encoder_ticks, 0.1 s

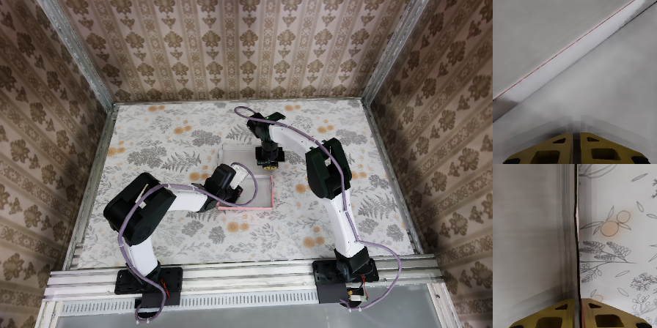R joints 30 132 109 -70 4 32, 382 -101 37, -2 -9 -100, -5 -99 10, 1. L joints -42 103 43 12 -2 0, 309 31 15, 50 -42 -76, -65 -76 -1, 0. Camera -146 25 935, 52 -3 -86, -5 -100 1
2388,3552,3285,1257,2097,2416,1,1568,3224,2537,2183,2028,2043,0

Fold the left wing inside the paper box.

2388,3552,3285,1256,2097,2416,0,1566,3240,2517,2175,2048,2054,0
